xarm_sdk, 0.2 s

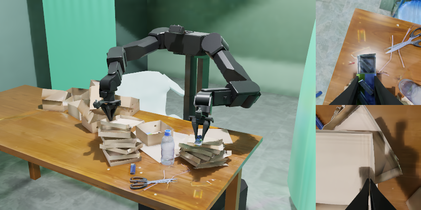R 605 0 177, 7 14 -99, 18 -98 -12, 2. L 513 472 185, 46 24 -86, 43 -90 -2, 23. Camera 1661 1268 843, -70 -63 -34, -67 74 0
right.set_servo_cartesian([605.3, -0.3, 176.5, -173.0, -5.2, 9.7])
right.set_gripper_position(15)
left.set_servo_cartesian([512.9, 472.3, 184.9, -178.5, -31.1, 24.9])
left.set_gripper_position(199)

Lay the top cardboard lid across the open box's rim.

right.set_servo_cartesian([610.1, -7.3, 191.4, -172.4, -5.6, 9.1])
right.set_gripper_position(6)
left.set_servo_cartesian([497.4, 438.7, 202.0, -179.4, -31.9, 16.9])
left.set_gripper_position(167)
